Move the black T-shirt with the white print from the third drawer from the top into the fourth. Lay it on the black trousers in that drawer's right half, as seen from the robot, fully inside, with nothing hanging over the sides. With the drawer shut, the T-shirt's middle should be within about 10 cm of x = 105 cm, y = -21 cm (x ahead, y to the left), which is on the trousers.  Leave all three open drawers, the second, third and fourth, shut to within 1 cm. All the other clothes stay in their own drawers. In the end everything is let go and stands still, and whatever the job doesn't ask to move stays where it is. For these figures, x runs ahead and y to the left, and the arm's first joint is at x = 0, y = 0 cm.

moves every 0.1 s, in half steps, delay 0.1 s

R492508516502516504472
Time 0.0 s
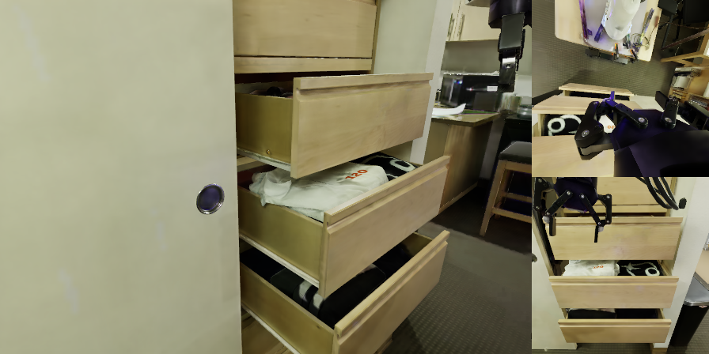C520 R607513392499597474439479424088e684451316

R484518530502534506472
R473532552504556512475
R463542566504572518486
R459548574506582520500
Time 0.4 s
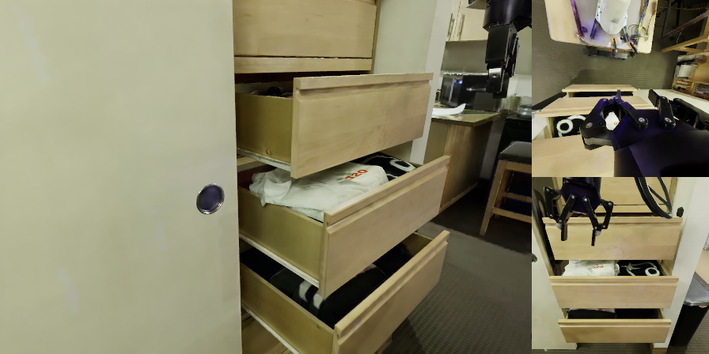C520 R605515396493597478427479434062e683451316

R459550578506588520500
R459548578506590520500
R459548576506590520500
R459548576506590520500
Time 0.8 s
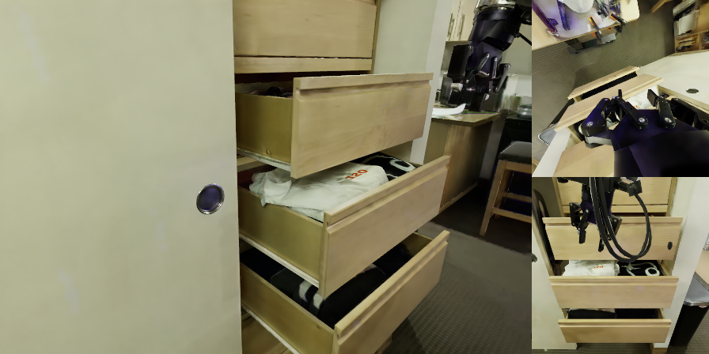C520 R598522409476596488409473469059e680451315

R459548576506590520500
R461548578506590520500
R461548578506590518500
R463550580506590518500
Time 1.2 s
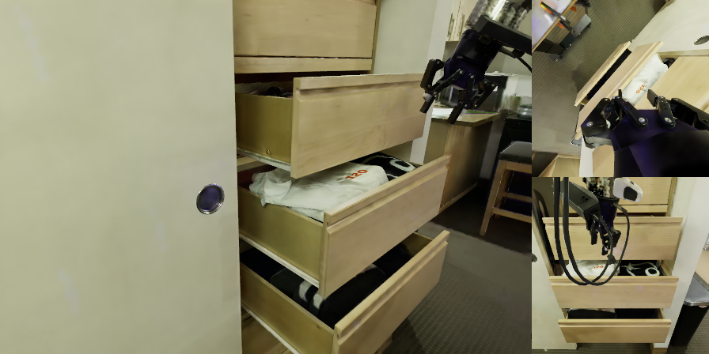C520 R592529420465593506407464511059e676450314

R463550582506590520500
R465546578506590520500
R469542574506588520500
R473532562504568516500
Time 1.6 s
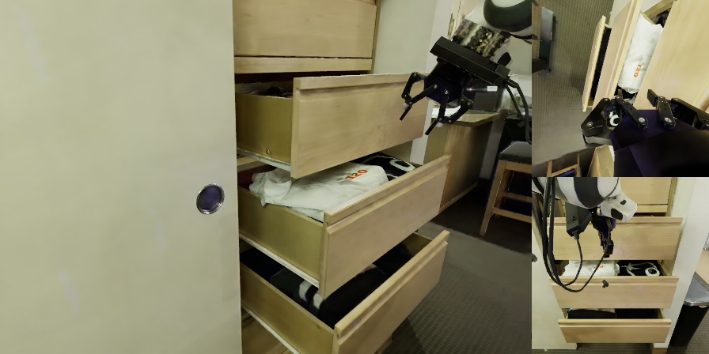C520 R586536432464589526424455548059e668448317

R475524554504548512500
R479516550502528506500
R477510552502516502500
R473502554502508500500
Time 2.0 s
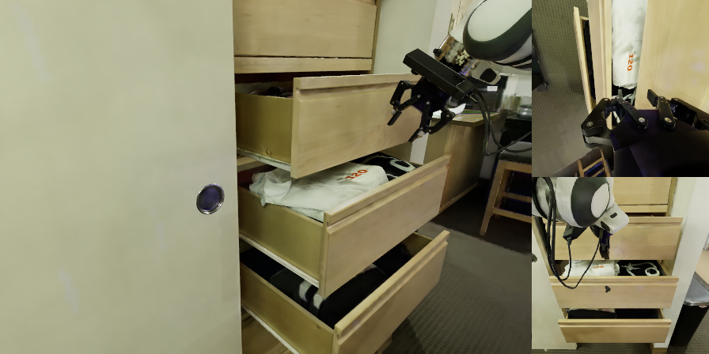C520 R582540438466587536440451563059e661447321

R469500554
R465500554
R463500554
R463500552
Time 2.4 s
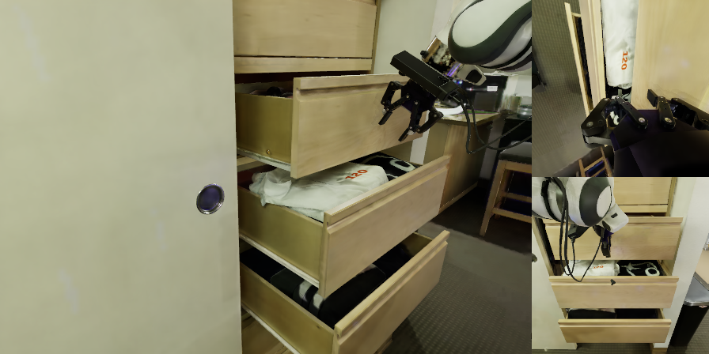C520 R577541444467587536441451564059e657447328

R463500552
R461500554
R455496560
R441496577
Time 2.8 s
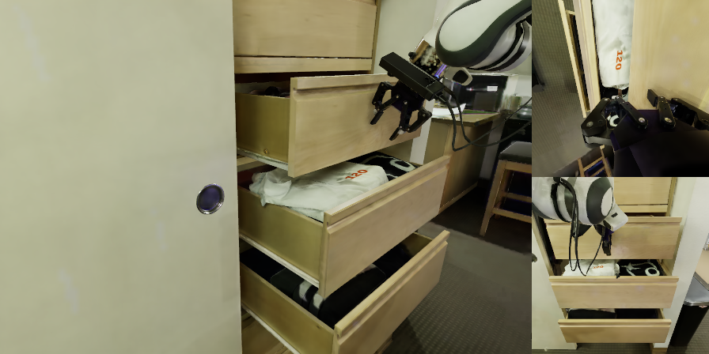C520 R574541448468587536441451564059e655446333

R429496589
R415496603
R405496615
R399496621500502506500
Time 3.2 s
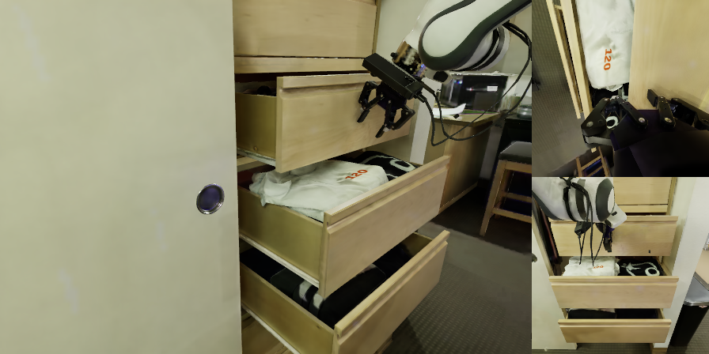C520 R567541456469587537440452564059e651447343

R395496623498502506500
R399496621
R403496615
R417496603
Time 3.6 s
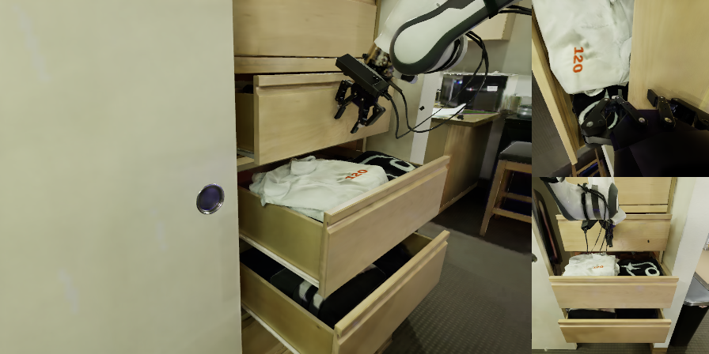C520 R555541470467587538441450564059e646451359

R427496589
R441498575
R451498563
R490504540494502494500
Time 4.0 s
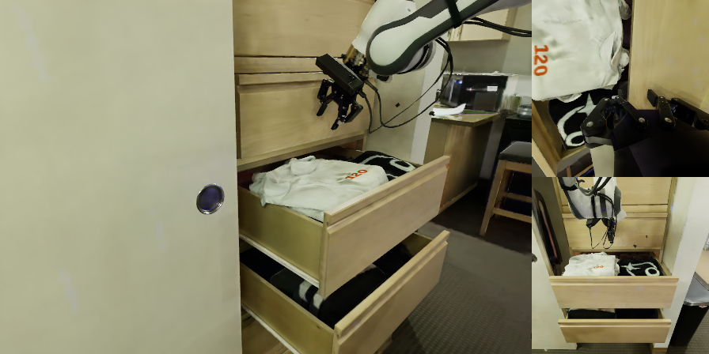C520 R545541481466586537442450564059e642457372

R528512524490502490500
R582524507484502484500
R620532497478502478500
R652538486474502476500
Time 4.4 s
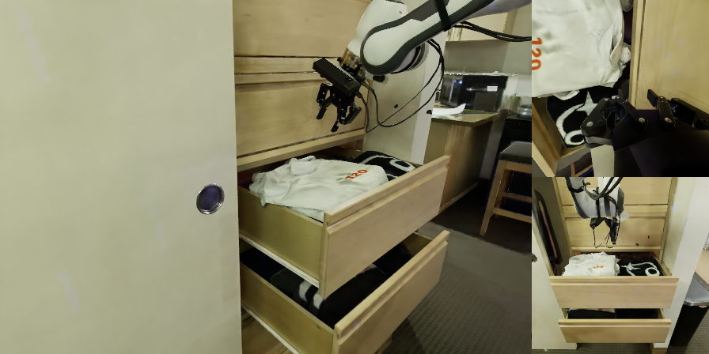C520 R549545485471590533441456567059e641460375

R672540474470502474500
R682540464468502472500
R686540456466502472500
R676538454468500474500
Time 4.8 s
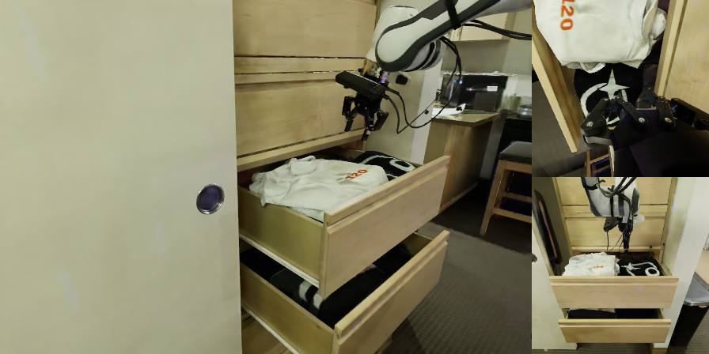C520 R573554485485597519437475574059e645459376

R666536454468500476500
R636528459474500480500
R608520463478500486500
R566506469486498492500
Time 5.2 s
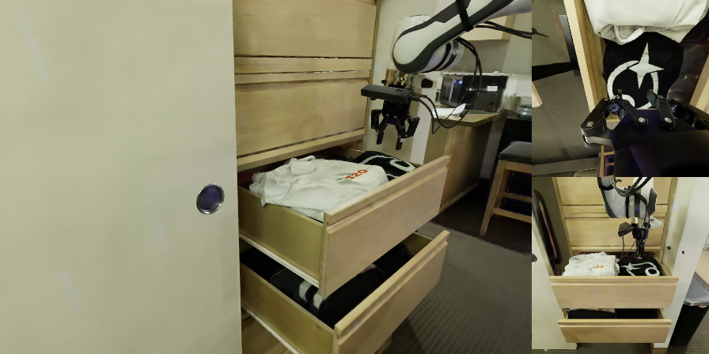C520 R598561481498600503437496577059e649458376

R536498474492498496500
R518490478
R512488480
R510488482
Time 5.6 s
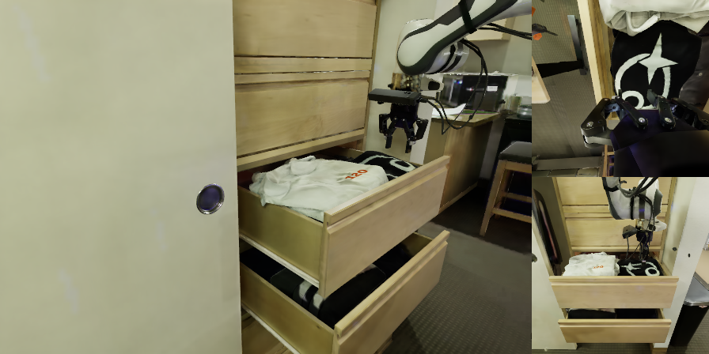C520 R602563480500600501437499577059e650458376

R510488482
R510488484
R508490488
R504494492
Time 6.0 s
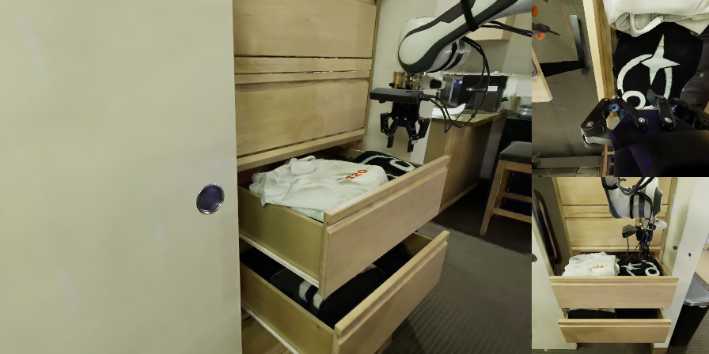C520 R603561478500600500436500577059e650457375

hold
hold
R498504502
R498504504
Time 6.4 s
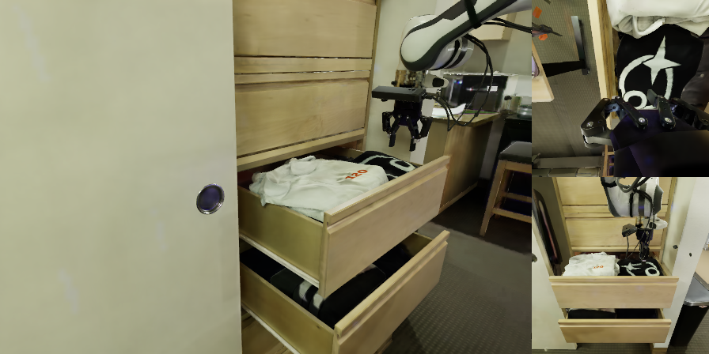C520 R603561477500600500436500577059e650456373

R498502504
R498502504
R498502504
R498502504
R498502504
R498502504
R496520506
R494536508
R490562510
R486584514
R488584514
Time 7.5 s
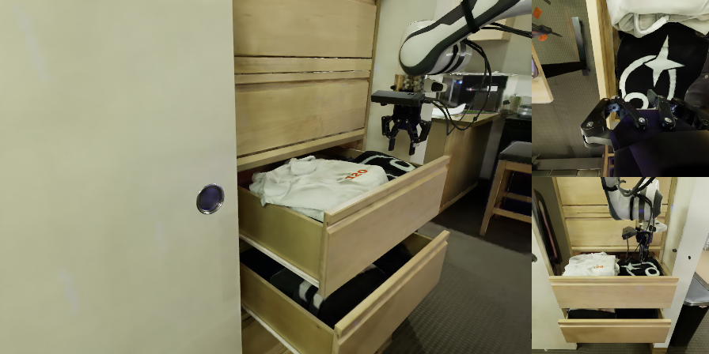C520 R603565477500600498436501577059e650458375

R488576514
R492560512
R494546510506500496500
R496528510506500496500
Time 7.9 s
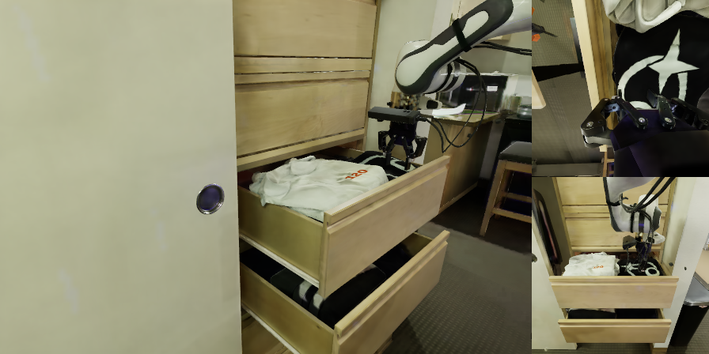C520 R602576478498600497436501577059e649461380

R496516508506500496500
R498508508506500496500
R498508508506500496500
R498508508506500496500
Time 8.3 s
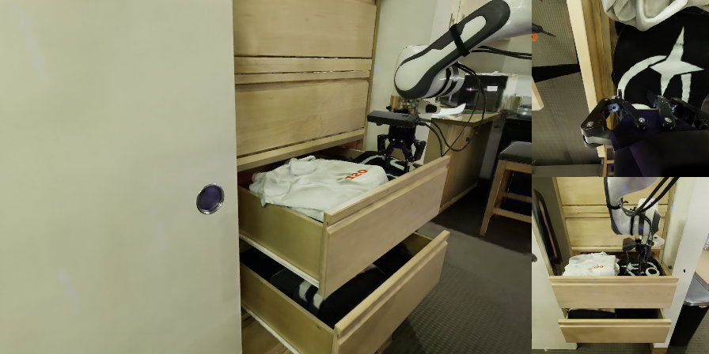C520 R602578478498600497436501577059e648461381

R498508508506500496500
R498508506506502496460
R498508504504502496460
R500508502502502498460
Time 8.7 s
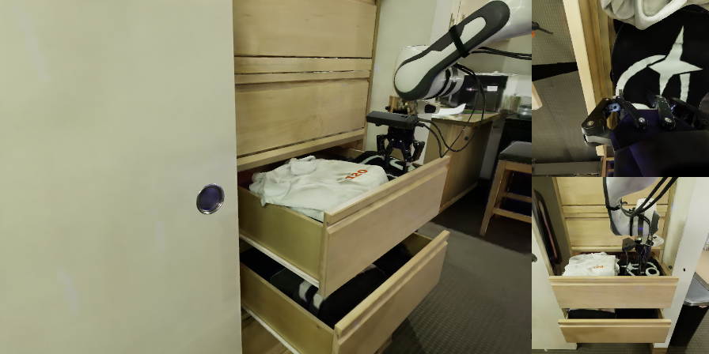C520 R601578479499600499436500577051e648461381

R502510498500502498460
R502512498498500500464
R500512498498500500470
R500510498498500500471
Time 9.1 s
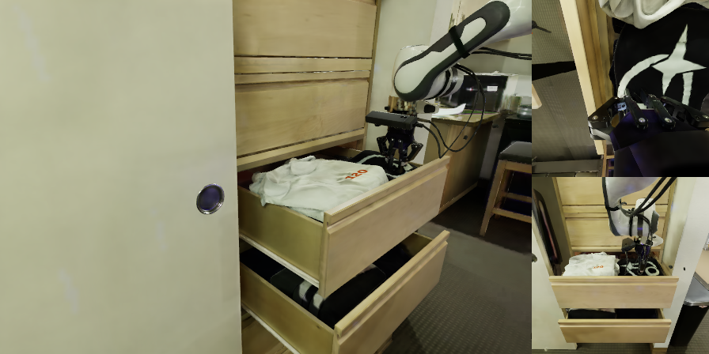C520 R601578479500600500436500577029e648461381

R500508498498500500471
R500508498
R500506498
R500506498
R500506498
R500492498
R500478498
R500456498
R500434498
R500422498
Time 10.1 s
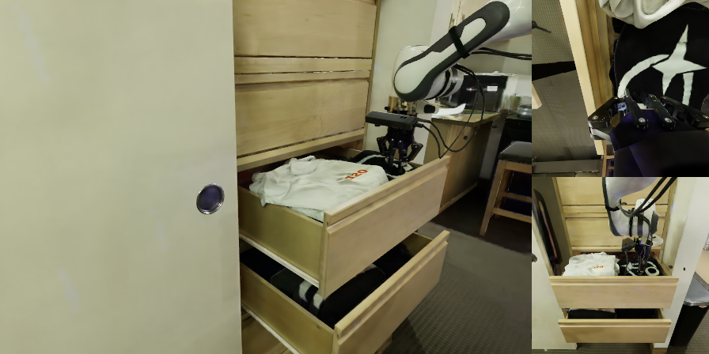C520 R601578479500600500436500577029e648461381

R500414498
R500422496
R500434492
R500448490
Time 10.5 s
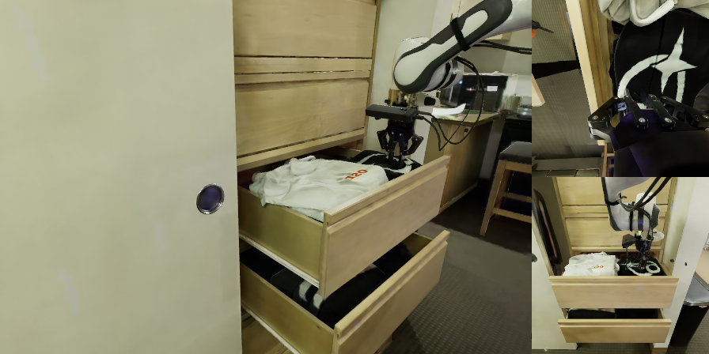C520 R601573480501600501436500577029e648460379

R500456490
R500458490
R500458490
R498462492
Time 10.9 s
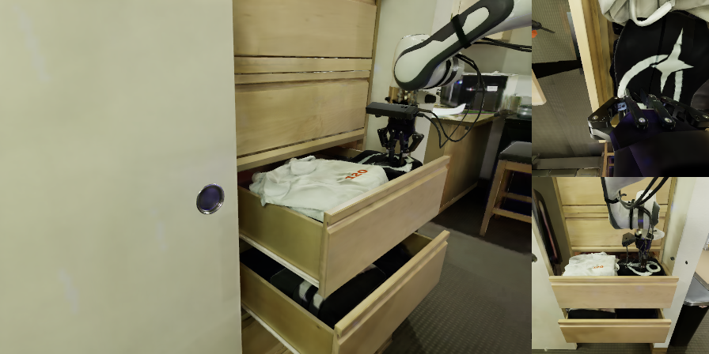C520 R602571480501600500436500577029e648460379

R498470492
R500484496
R500498498
R500506500
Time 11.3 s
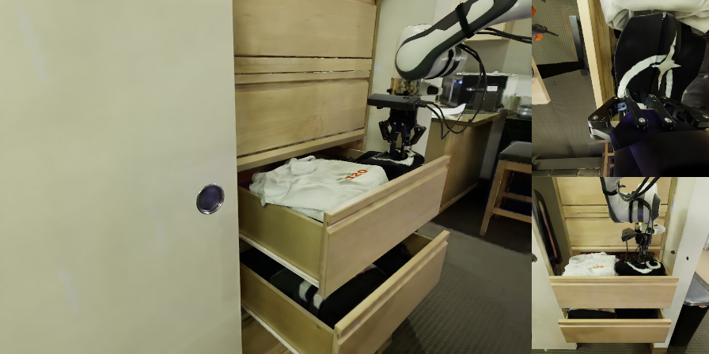C520 R601566479500600500436500577029e649458376

R500510500
R500510500
R500510502
R500508502
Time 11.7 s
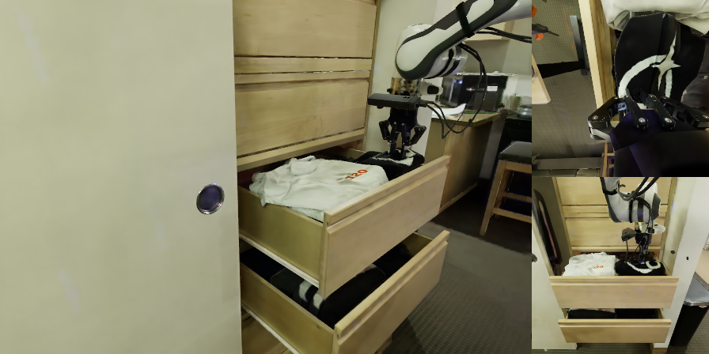C520 R601566478500600499436501577029e649458376

R498506502
R498504504
R498502504
R498502504
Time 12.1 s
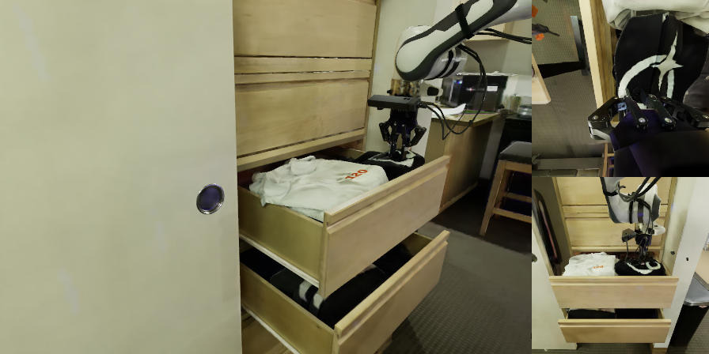C520 R602567478500600499436501577029e649459377

R498500504
R498500504
R498482504
R500462502
R502432500504500502490
R504406496504498502490
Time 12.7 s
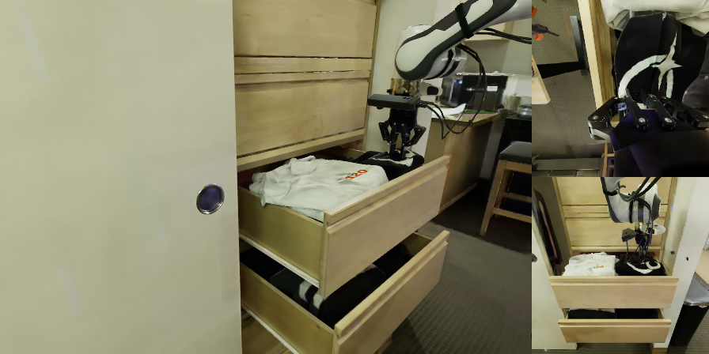C520 R601565479500600500436500577029e649458376

R510374488504498502490
R514352482504498502490
R516334478504498502490
R518324476504496502490
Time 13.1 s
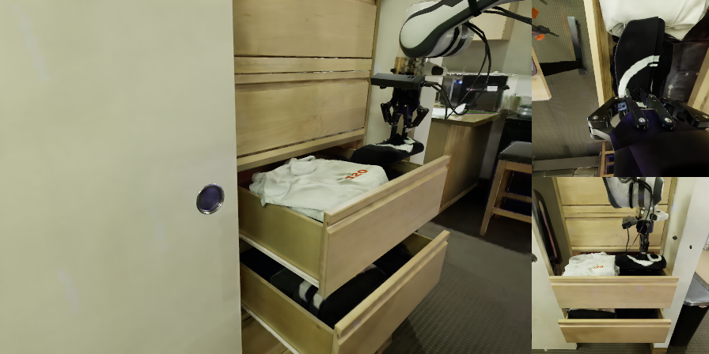C520 R601550480497600503435496576029e650455371

R526324468504496504490
R534330460504496504490
R555358435506498504490
R573384415506498506490
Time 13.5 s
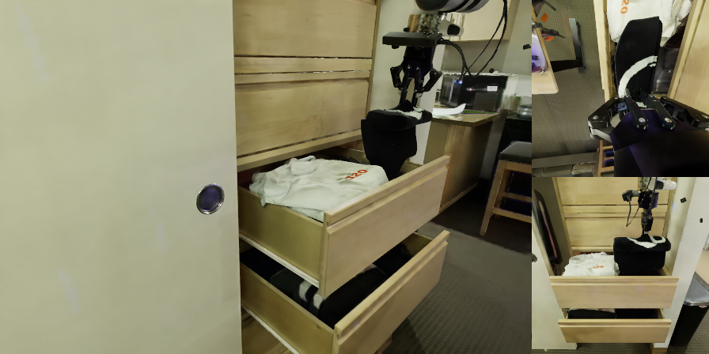C520 R603525477494600506434492575029e653451360

R591426391508500506490
R605460371508500506490
R613488359508500506490
R615502355510502506490
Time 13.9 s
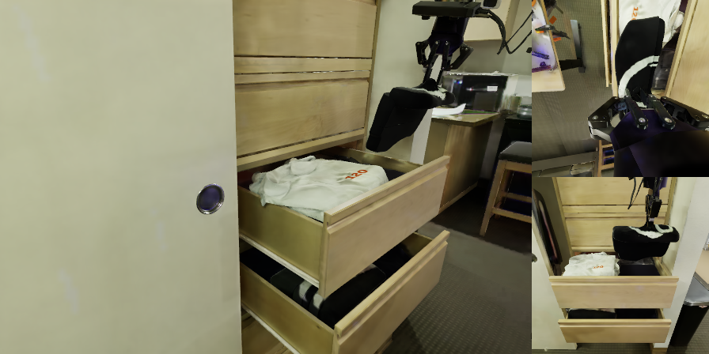C520 R614512465490599509434487573029e657447344

R609528361514502508490
R603548369516502508490
R581590393518502510490
R561624415518502510490
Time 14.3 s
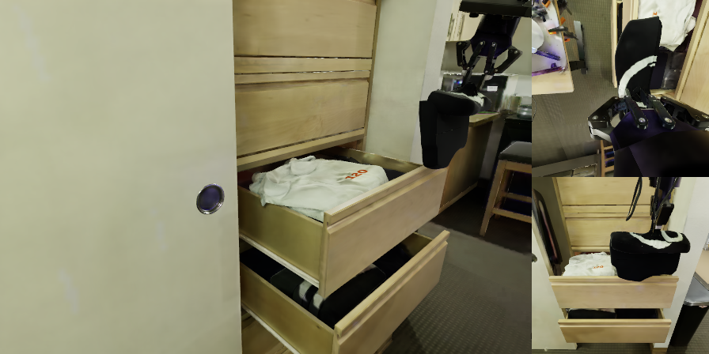C520 R629515448486598513434481573029e663447322

R537652446518502510490
R524664466516502508490
R514666480514502508490
R506664488514502508490
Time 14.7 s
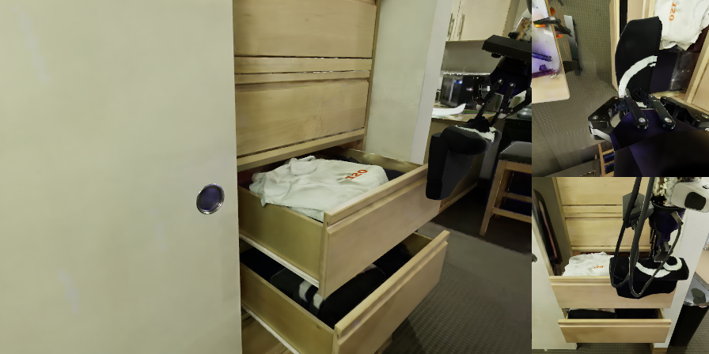C520 R634537440480596520436472572029e666450312

R502658494512500506490
R500656498512500506490
R500642502510500506490
R502632506508500504490
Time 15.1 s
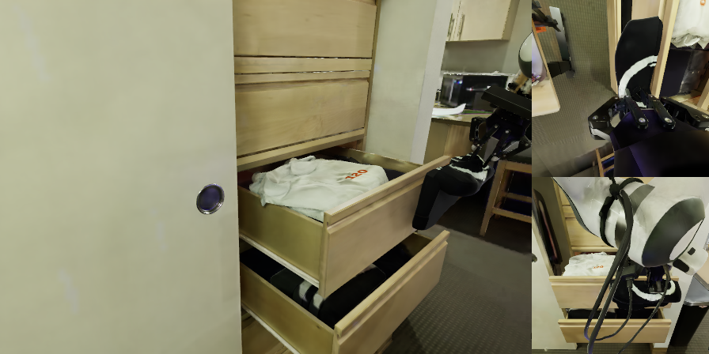C520 R635561438476593526438465570029e667448319

R498608512508498504490
R494590520508498502490
R484566530508498500490
R476550540508498500490
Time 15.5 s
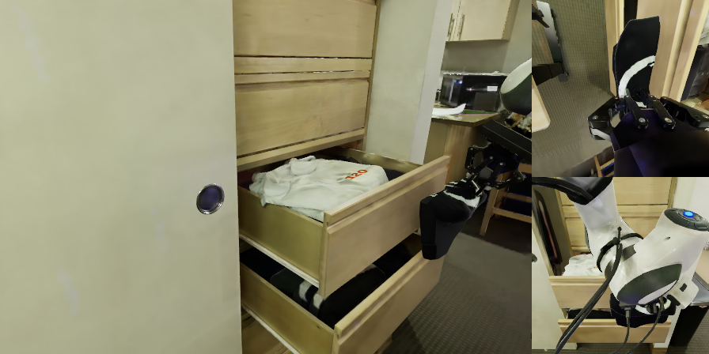C520 R634578438472591529440460569029e667446335

R465528554508498500490
R461512566510498500490
R459502570510498500490
R459500570510498500490
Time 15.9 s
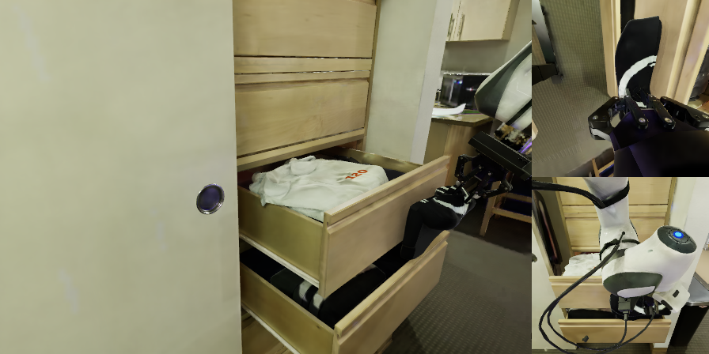C520 R630584442470590531441456568029e662447346

R455498572510498502490
R451498573508498502490
R437496587508498504490
R419488605510496508490
